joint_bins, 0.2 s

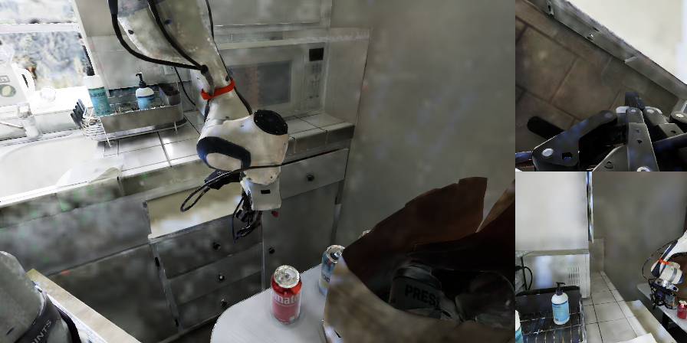R joints -21 21 5 -138 54 157 27, 479 -111 105, 22 30 -93, 98 -11 19, 0. Camera 1 -410 576, 76 42 -50, 47 -88 -3

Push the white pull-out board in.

127 131 129 130 132 129 126 0
